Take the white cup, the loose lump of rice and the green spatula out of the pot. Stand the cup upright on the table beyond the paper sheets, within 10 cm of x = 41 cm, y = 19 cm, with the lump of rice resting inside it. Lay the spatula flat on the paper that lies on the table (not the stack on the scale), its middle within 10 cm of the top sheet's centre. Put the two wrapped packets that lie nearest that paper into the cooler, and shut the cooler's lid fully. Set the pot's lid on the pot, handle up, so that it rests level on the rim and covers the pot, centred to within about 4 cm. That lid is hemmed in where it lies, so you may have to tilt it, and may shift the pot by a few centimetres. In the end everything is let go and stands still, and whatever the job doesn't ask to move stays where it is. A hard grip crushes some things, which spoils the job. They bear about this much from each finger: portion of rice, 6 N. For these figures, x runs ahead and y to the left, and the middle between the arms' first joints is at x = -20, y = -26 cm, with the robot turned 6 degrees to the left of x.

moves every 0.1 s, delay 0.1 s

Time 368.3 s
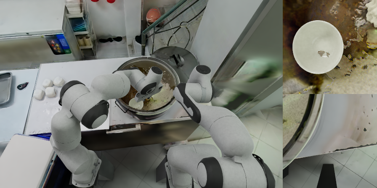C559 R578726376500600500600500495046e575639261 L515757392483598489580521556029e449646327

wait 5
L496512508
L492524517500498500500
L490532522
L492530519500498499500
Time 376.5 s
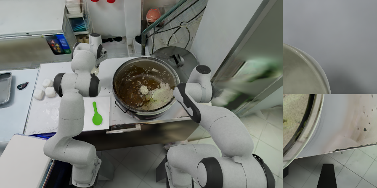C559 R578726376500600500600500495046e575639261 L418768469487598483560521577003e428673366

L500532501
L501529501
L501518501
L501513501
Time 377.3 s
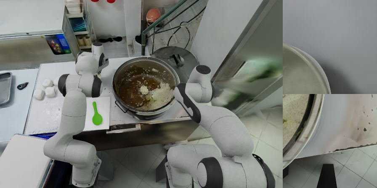C559 R578726376500600500600500495046e575639261 L418787469487598483560521577003e428682370

L500505502
L500507501
L501508501
L501507501
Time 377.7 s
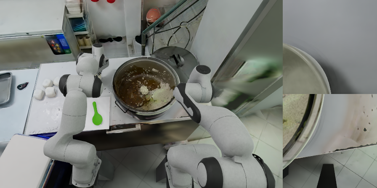C559 R578726376500600500600500495046e575639261 L418790469487598483560521577003e428684371

L501505501
L501502501
hold
hold
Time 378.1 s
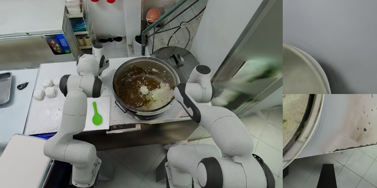C559 R578726376500600500600500495046e575639261 L418792469487598483560521577003e428685371

hold
hold
L500500501500500500528
L500500500500500500528
L500500500500500500520
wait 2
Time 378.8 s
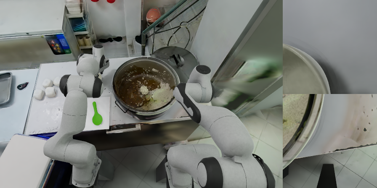C559 R578726376500600500600500495046e575639261 L418792469487598484560521577031e428685371

hold
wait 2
L503478503
L507455505500502499500
L512440500500508498535
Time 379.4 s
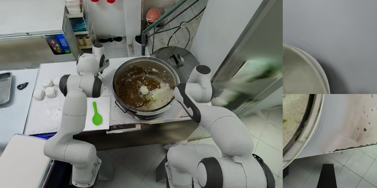C559 R578726376500600500600500495046e575639261 L419787470488598484561520577029e428683370

L514445493500513498535
L516455487501516498522
L516454486501517498500
L517453486501518498500
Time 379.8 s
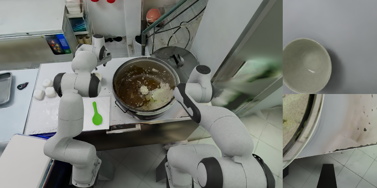C559 R578726376500600500600500495046e575639261 L426764468488599487576517563065e428669363

L518456485500518498500
L523465484500518498500
L527469482501518497500
L528478482501516498500
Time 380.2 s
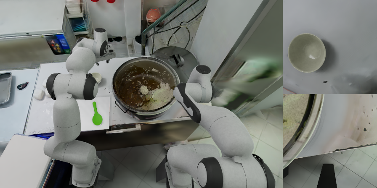C559 R578726376500600500600500495046e575639261 L435746462490599491591513540063e429658353

L527485483501514498500
L522493487500511499500
L524496487501510498500
L526497486501512498500
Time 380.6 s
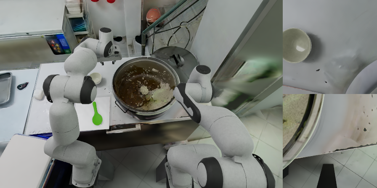C559 R578726376500600500600500495046e575639261 L446740456491599494597510522063e430652346

L528498485501511498500
L528499485500510499500
L528500485501511499500
L527500485501511499500
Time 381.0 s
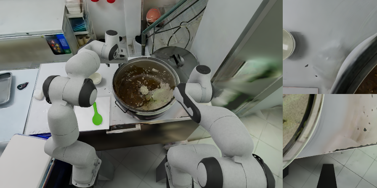C559 R578726376500600500600500495046e575639261 L460740449494600496600507503063e431649342

L527500485501511498500
L527500485501511498500
L527500486501510498500
L529501484500510498500
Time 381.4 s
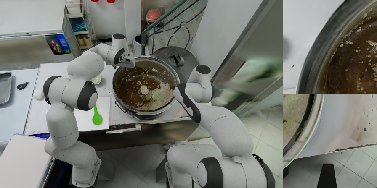C559 R578726376500600500600500495046e575639261 L471740443496600498599504489063e433648339

L528502485500511498500
L527503486501510498500
L527507486501509499515
L526511486501509499515
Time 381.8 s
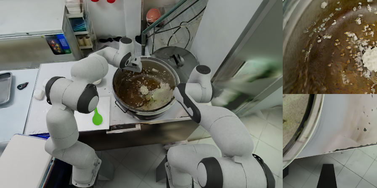C559 R578726376500600500600500495046e575639261 L483741437498600499597502474066e435647337

L525513488500508499510
L522519489501506499500
L520522491500504499500
L519524491501504499500
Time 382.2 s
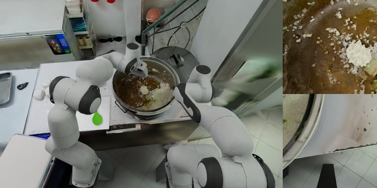C559 R578726376500600500600500495046e575639261 L494748431500600499593500464079e438648338

L517525492
L514528493
L512529494
L514529495
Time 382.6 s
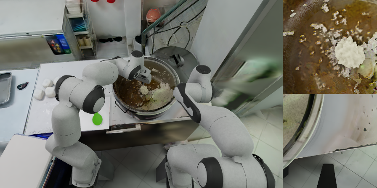C559 R578726376500600500600500495046e575639261 L501760428501600500592499462079e442652341

L513527495
L511526496
L506517498
L505512499
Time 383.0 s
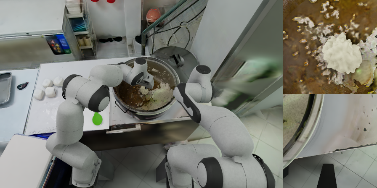C559 R578726376500600500600500495046e575639261 L505770426501600500592499462079e446656345

L505510499
L506514498
L505513499
L503508500
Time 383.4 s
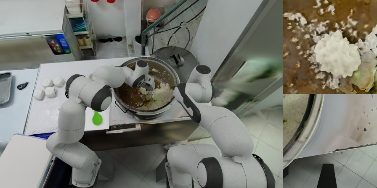C559 R578726376500600500600500495046e575639261 L508775425501600500592499462079e448658347

L503506500
L503507499
L502507500
L502507500
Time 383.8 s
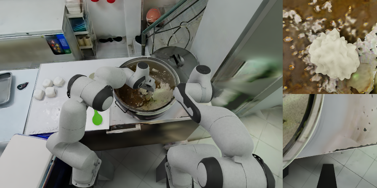C559 R578726376500600500600500495046e575639261 L509778424501600500592499462079e448660347

L502505500
L501503500
hold
L499500502
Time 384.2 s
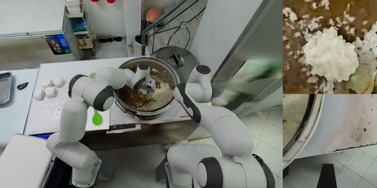C559 R578726376500600500600500495046e575639261 L510779424501600500592499462079e449661348

hold
hold
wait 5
L502502503499494498500
L504505507499487496500
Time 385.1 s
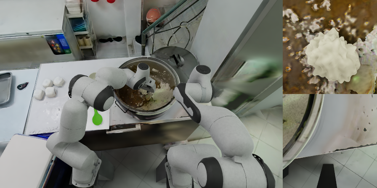C559 R578726376500600500600500495046e575639261 L509779424501600500593500464079e449661348

L505507510499484494500
L505508509499484494500
L505506508499485494500
L505505508499485494500
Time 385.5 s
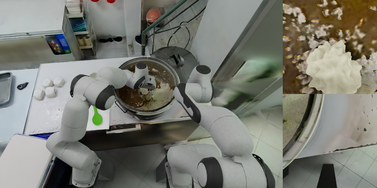C559 R578726376500600500600500495046e575639261 L511782428508600500599492486078e450664351

L505507508499484493500
L505508508499484493500
L504511506499490495500
L503511503500495498500
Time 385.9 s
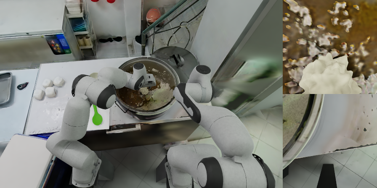C559 R578726376500600500600500495046e575639261 L513785431516599502598484508078e450667353

L503509502500497499500
L502505501
L501504501
L500505500
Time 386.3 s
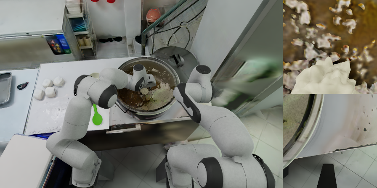C559 R578726376500600500600500495046e575639261 L514789432517599502598483512078e451669355

L501507500
L501508500
L501506501
L501503500
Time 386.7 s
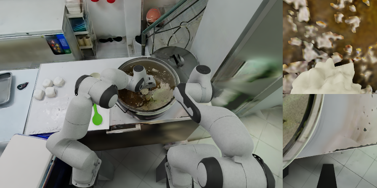C559 R578726376500600500600500495046e575639261 L514792432517599502598483512078e452671355

L501500500
hold
hold
hold
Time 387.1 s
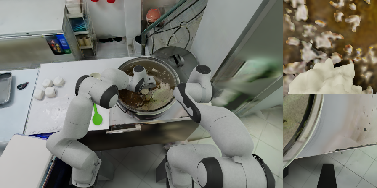C559 R578726376500600500600500495046e575639261 L514792432517599502598483512078e452671356

L500499500500500499486
L500499500500500499486
hold
hold
hold
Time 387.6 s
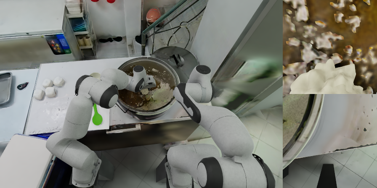C559 R578726376500600500600500495046e575639261 L514792432518598502598482512064e452671356

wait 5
L500491500
L500482500
L499466500
L499457499
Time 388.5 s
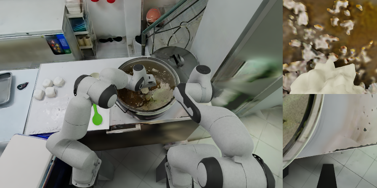C559 R578726376500600500600500495046e575639261 L514785432518598503598482511064e450667353

L499453499
L500454499
L500476499
L500495499
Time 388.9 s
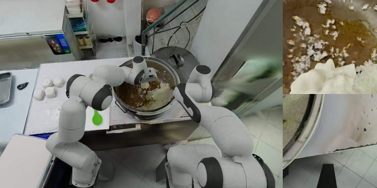C559 R578726376500600500600500495046e575639261 L514768432518598503598482511064e447659348

L500507500
L501503501
L500498501
hold
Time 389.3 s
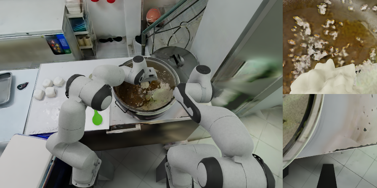C559 R578726376500600500600500495046e575639261 L514768432518598502598482512064e447659347

hold
hold
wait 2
R503503512503500501495 L492488503
R506506524505499502495 L484476505
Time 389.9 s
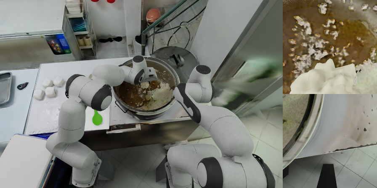C559 R578726377500600501600500496043e575639264 L514767432518598502598482512064e446657346

R509510532506498504500 L477467505
R505507522503499503500 L484479501
R504504520504499503500 L487483501
R504504524505498503500 L485480503
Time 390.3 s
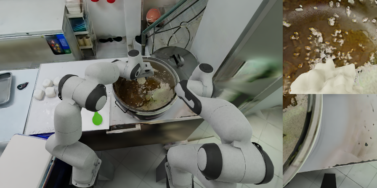C559 R581729387497600507600503497039e576636272 L507757434518598502598482512064e442653343

R507508531506498504500 L477468506
R505508522503499502500 L483477503
R503505521504499502500 L484485502
R505504525505499503500 L481486504499499500500
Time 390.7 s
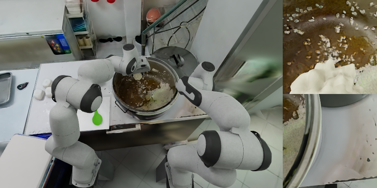C559 R583732397493599514600507500039e577635281 L500748436518598502598482512064e438649339

R509508533506499504500 L472475507
R505507522503499502500 L481482503
R503505521504498503500 L483490503500499499500
R505504525505498504500 L477495505500498499500
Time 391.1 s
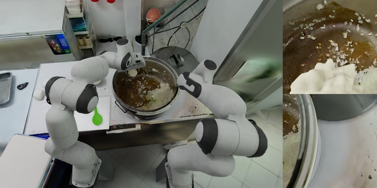C559 R586734407490597520599510502039e577634292 L491740438518598502597482514064e434646337

R510509533506499504500 L466488509501497499500
R508511534506498503500 L465489507500497499500
R505508533507498503500 L470496506500497498500
R508506531506498504500 L469500507500497498500
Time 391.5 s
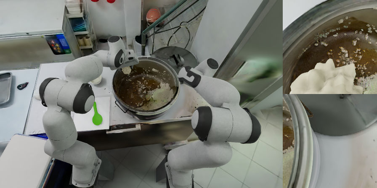C559 R589737420484594530599515506039e575635305 L477737442520598504596480519064e430645335

R508508532506498504500 L467499509500497498500
R507509534506498504500 L467498508500497499500
R506509533506499503500 L469499507500497499500
R506510532505499503500 L468500507500497499500
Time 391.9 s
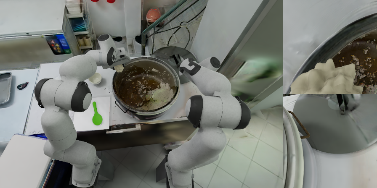C559 R592740432479591536598518510039e573638316 L465737446521598505595478523064e427644335

R506510532505498503500 L468499507501497498500
R506511532505498503500 L468499508501497498500
R505512533505499503500 L467501508500497498500
R503512532505499503500 L468503508500497499500
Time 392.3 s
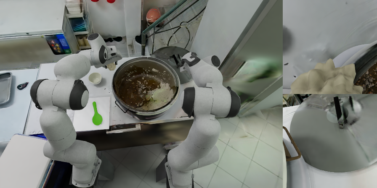C559 R595745445476588541597521513039e571644329 L451737449523597507593476528064e424644336

R503511531504499503500 L469504508500497499500
R504513532503499502500 L470507509500497498500
R503514532503499502500 L470511509500497498500
R502514531503499502500 L470514509500497499500
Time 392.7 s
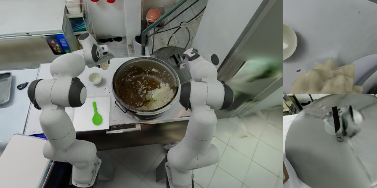C559 R596750457473585545596523515039e571651340 L438739453524597508591474532064e421645338

R502514531503499502500 L474518508
R503514532503499502500 L477520507501499499500
R502514531503499502500 L478522507501498499500
R501515531503499502500 L479526506
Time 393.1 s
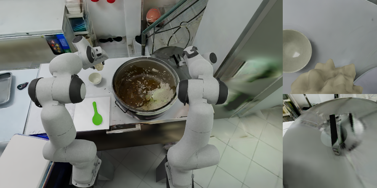C559 R597756469471583548596524518039e573660350 L427747456525596509590474535064e419649343

R501514532504499502500 L483528505
R502514531503499502500 L486529505
R502509518 L487530504
R500501506 L489529504
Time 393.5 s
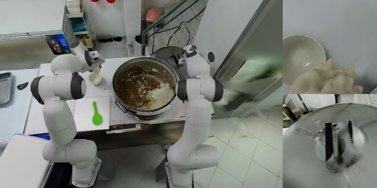C559 R598762481469580551595525520039e575670358 L419760458525596510590473536064e417653349

R499496499 L491528504
L494518503
L495513502
L495511502
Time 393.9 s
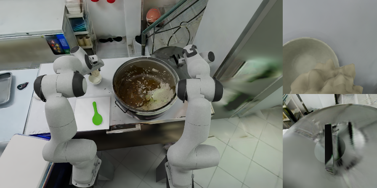C559 R598762481468580551595525520039e575671358 L416770459525596510590473536064e416658355

L495515502
L496513502
L497508501
L497506501
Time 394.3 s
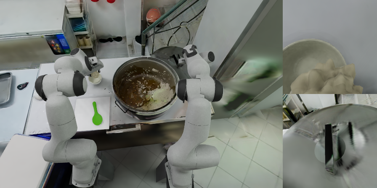C559 R598762482468580551595525520039e575671358 L414775459525596510590473536064e415661357

L497506501
L498507502
L498506501
L498506501
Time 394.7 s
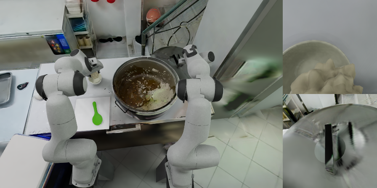C559 R598762482468580551595525520039e575671358 L413778460525596510590473536064e414662358

L499503501
hold
hold
hold
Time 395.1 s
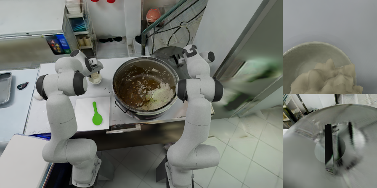C559 R598762482468580551595525520039e575671358 L413779460525596510589473536064e414664359

hold
L499510499
L499520499
L500526500
L501522502
L501509502
